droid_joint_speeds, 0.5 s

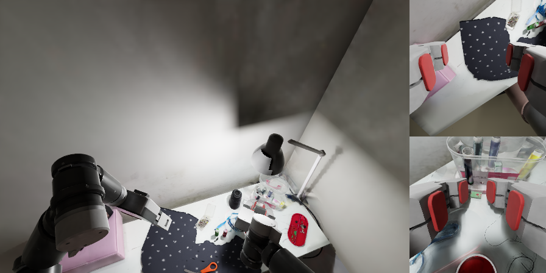R joints -84 109 69 -50 -73 49 91, 479 -272 26, 66 -33 -67, -46 -89 -1, 36. L joints -104 -112 157 -116 7 133 -44, 339 171 238, 20 -6 -98, -37 -93 -1, 106. Torso joints 265. Base. Camera 77 -1 905, 69 -2 -72, -1 -100 1

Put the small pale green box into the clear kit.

[0.11, 0.02, 0.01, 0.15, 0.04, 0.00, 0.05, 0.66, 0.00, 0.00, 0.00, 0.00, 0.00, 0.00, 0.00, 0.02, 0.000, 0.000, 0.000, 0.002]
